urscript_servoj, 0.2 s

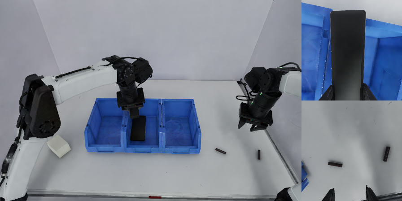R joints 8 87 70 -66 0 28, 285 -359 144, 10 2 -99, -33 -94 -5, 41. L joints -45 128 123 -69 -11 -54, 378 73 150, 32 -5 -95, 16 -98 10, 38. Camera -179 -6 675, 76 1 -66, 2 -100 0
servoj([0.1412, 1.5268, 1.2174, -1.1509, -0.0051, 0.4802]) # right
rq_move(143) # right
servoj([-0.7771, 2.2365, 2.1380, -1.1986, -0.1856, -0.9351]) # left
rq_move(152) # left

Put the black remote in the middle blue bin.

servoj([0.0345, 1.5387, 1.1301, -1.1042, -0.0275, 0.3821]) # right
servoj([-0.8212, 2.2788, 2.2332, -1.2000, -0.1661, -0.8895]) # left
rq_move(180) # left
